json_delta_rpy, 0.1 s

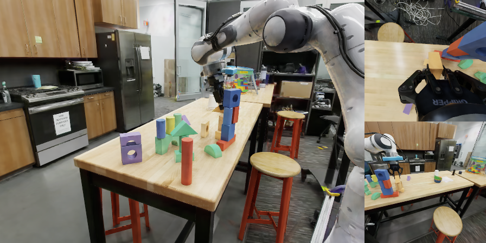R 569 -329 164, -30 -11 -95, -30 95 -2, 38. Camera 88 582 399, 60 -74 -30, -77 -63 1

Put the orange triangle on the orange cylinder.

{"arm": {"rotation": {"roll": 0.0, "pitch": 0.2, "yaw": 0.0}, "grip": 0.00}}
